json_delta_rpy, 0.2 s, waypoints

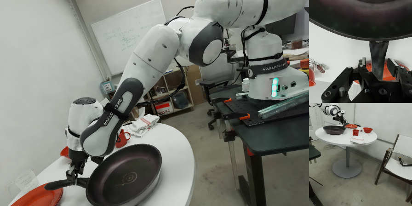R 841 245 82, 53 3 -85, -8 100 -1, 50. Camera 351 672 445, 19 -93 -31, -95 -10 -30

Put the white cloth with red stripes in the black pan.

{"arm": {"position": {"x": -20.9, "y": -30.8, "z": 33.7}, "rotation": {"roll": -4.3, "pitch": 3.5, "yaw": 1.9}, "grip": 0.56}}
